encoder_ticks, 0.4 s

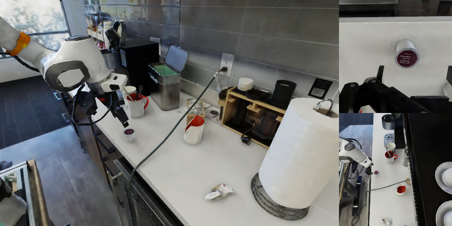R joints -1 -17 1 -155 0 153 -2, 459 5 113, 24 0 -97, -2 100 0, 88. Camera 249 -579 530, 53 66 -54, 78 -62 0
2039,1856,2065,286,2053,3792,2025,88

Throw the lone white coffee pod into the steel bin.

2036,1935,2063,293,2052,3864,2021,88
